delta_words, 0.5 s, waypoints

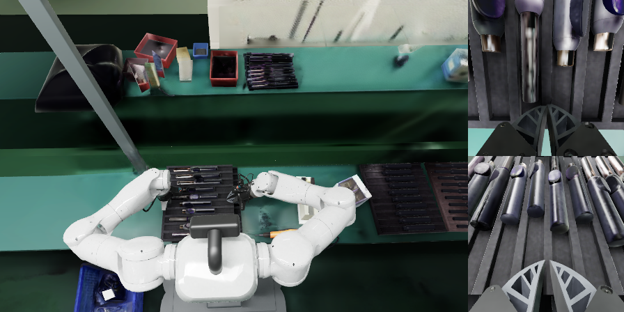R 2 1300 446, -69 73 -3, -4 0 100, 6. L -288 1300 435, 0 100 0, 5 0 -100, 6. Camera 1381, 1 89 46, 100 -2 0

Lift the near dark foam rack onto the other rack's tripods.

R right 18 down 5 away 11 tipaway 0 close 6 L right 18 down 2 away 5 ccw 1 tipright 1 close 6
